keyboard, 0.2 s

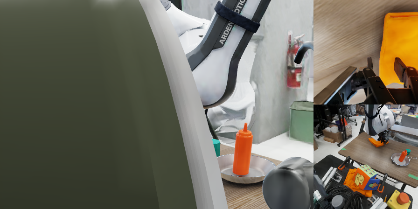R -37 335 889, -8 93 36, -98 1 -22, 39. Camera 370, 0 23 97, 100 0 0

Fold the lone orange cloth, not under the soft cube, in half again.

> f6 w2
